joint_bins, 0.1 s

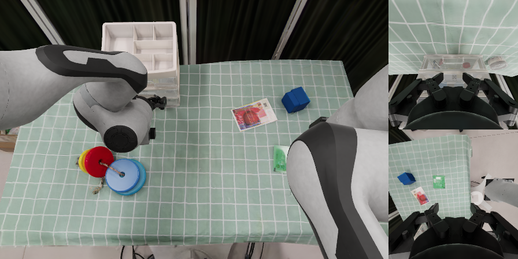R joints -1 -41 -1 -154 -1 112 45, 322 -262 301, -3 0 -100, -100 2 3, 85. L joints 28 24 -35 -133 137 155 -3, 571 160 84, 70 7 -71, -10 100 0, 56. Camera 163 -30 834, 38 3 -92, 8 -100 0

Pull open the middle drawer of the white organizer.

128 128 128 128 128 128 128 255 129 124 126 122 130 126 123 170
